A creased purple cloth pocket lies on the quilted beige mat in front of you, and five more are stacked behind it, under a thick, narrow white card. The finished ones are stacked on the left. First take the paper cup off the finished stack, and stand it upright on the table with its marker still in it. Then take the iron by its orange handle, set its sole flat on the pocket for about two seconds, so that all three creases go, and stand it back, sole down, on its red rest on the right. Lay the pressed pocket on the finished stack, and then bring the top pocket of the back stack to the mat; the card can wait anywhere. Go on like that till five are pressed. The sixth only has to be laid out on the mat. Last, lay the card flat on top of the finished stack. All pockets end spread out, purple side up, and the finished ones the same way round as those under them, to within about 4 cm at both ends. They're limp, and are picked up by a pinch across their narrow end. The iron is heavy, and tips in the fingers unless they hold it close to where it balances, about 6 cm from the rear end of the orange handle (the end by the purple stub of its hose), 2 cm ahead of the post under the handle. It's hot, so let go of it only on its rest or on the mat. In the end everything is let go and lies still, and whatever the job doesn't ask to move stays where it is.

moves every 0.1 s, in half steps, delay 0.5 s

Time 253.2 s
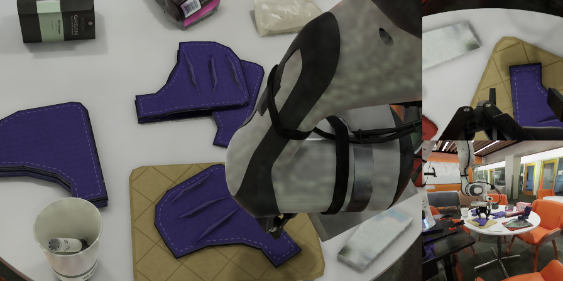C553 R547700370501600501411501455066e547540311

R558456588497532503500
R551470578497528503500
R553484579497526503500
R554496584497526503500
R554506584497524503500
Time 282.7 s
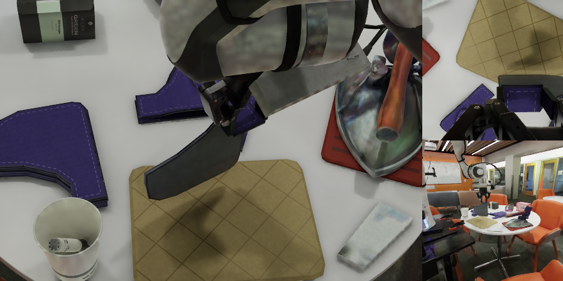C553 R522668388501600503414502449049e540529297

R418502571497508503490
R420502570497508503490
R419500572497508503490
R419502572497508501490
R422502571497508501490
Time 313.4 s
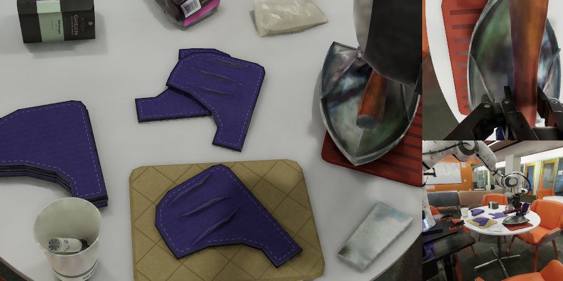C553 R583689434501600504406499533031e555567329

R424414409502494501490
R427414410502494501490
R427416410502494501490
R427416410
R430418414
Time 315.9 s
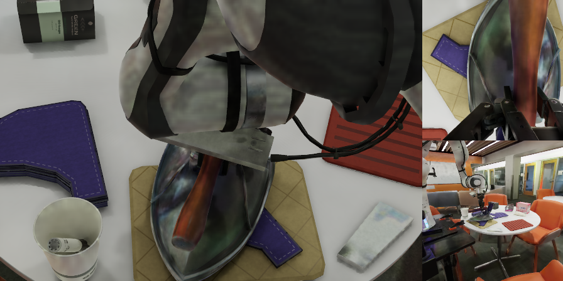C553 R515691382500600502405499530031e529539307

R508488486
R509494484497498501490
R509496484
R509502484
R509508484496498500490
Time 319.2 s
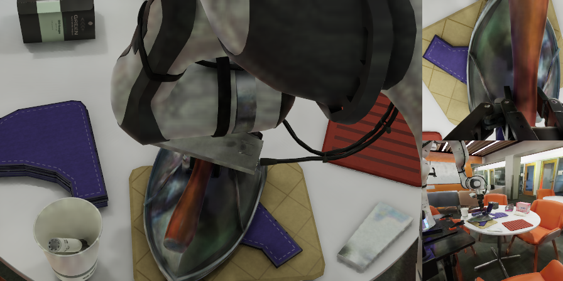C553 R515692386500600502405500531031e529541309

R574420546504494502490
R578424553504494502490
R575428554502494501490
R576430556502494501490
R577430559502492501490
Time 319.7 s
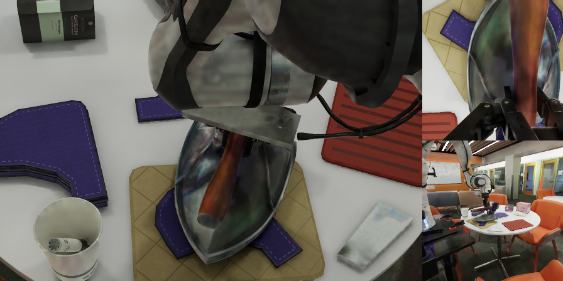C553 R527689393500600503405500532031e534541311

R571430558504492502490
R575428560504494502490
R576426562504494502490
R571426558502494501490
R574426562502494501490
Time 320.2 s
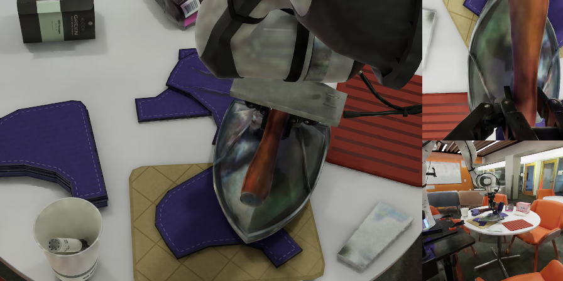C553 R542688401501600503405500531031e539543314

R576426562504494502490
R572426561504494502490
R576424562504494502490
R577424563502494501490
R574422562502494501490
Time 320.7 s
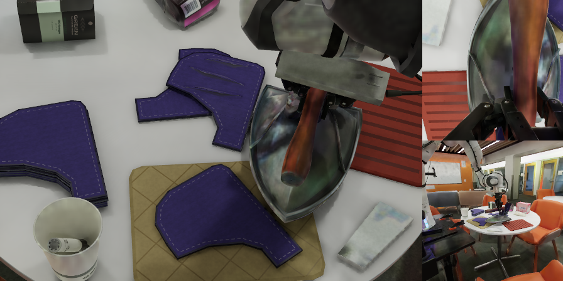C553 R556688410502600503405501531031e545548318

R575422564504494502490
R578422568504494502490
R574420566504494502490
R576420567503492499490
R577420570503492499490
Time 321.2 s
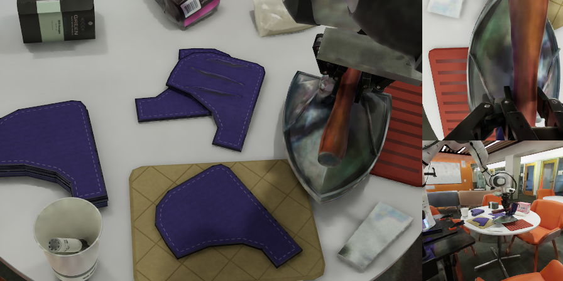C553 R570688419501600503405501531031e550554323

R563420561503492499490
R558430557504494500490
R554438553504494500490
R540456545503494499490
R527470538502492501490
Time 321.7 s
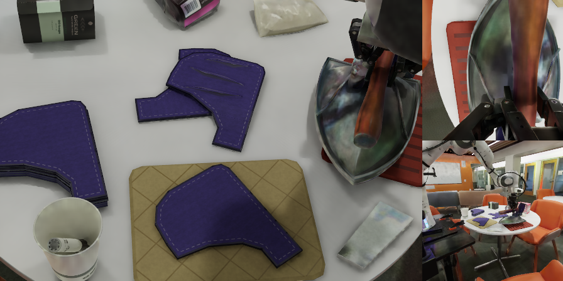C553 R584688428501600503405500532031e556562326

R513480525500492500490
R504478517499492502490
R498464514499492502490
R494470508497492501490
R493478506497492503490
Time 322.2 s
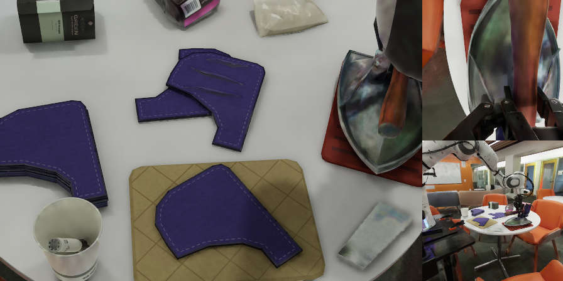C553 R594691433502600504405500532031e561570330

R494486504497492503490
R494490504497492503490
R493496501497492503490
R493496501497492501490
R494502499497494501490
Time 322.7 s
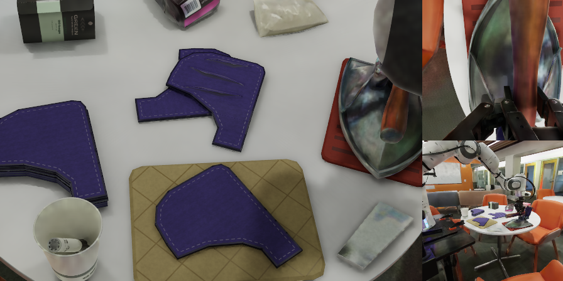C553 R595694434501600502405501532031e562574331

R494508498497494503490
R493510497497494503490
R493510497497494503490
R493510497497494501490
R493510497497494501490
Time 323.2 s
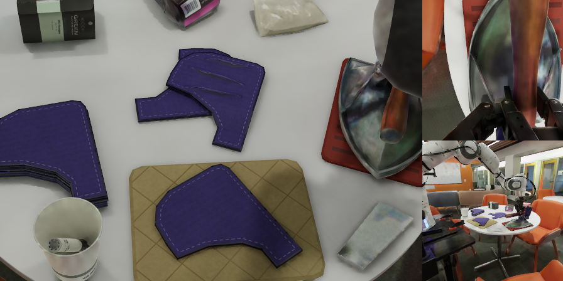C553 R595694434501600501405501532031e562575331

R493510497497494501490
R493510497497494501490
R493510497497494501490
R493510497497494501490
R493510497497494501490
R493510497497494501490
R493510497497494501490
R493510497497494501490
R493510497497494501490
R493510497497494501490
R493510497497494501539
R493510497497494501539
R493508497497494501539
R494502499497494501530
R497482503499494502520
R499468502499496502511
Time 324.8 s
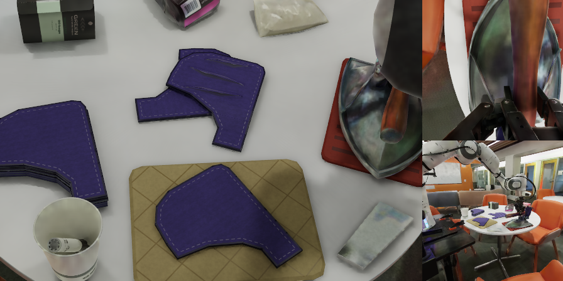C553 R595694434501600501405501532031e562575331

R501446498
R503428493
R500414480496498500500
R495404470
R480412444496490500500
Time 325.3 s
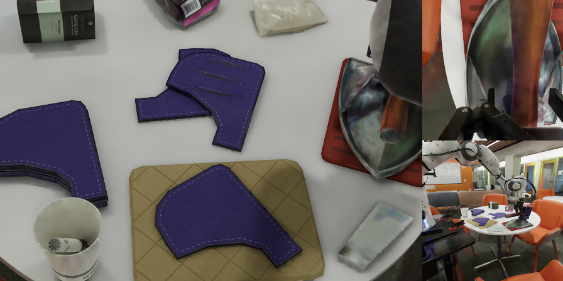C553 R594697434500600501405500530070e562577332

R466426421494482499500
R451440396494476499500
R440448385494474498500
R441454388497474497500
R441458384497474497505
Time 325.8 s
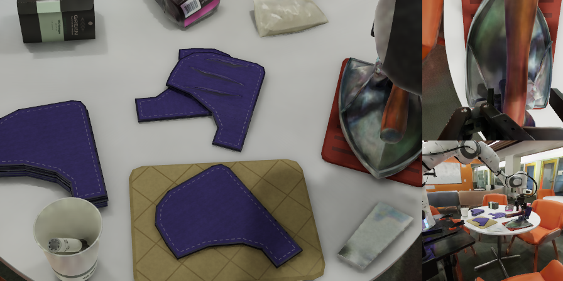C553 R594688437500600503404499529070e561573330

R440460381497472497505
R445462383497472497500
R444468381497472497500
R442474380499472497500
R445478383500472496500
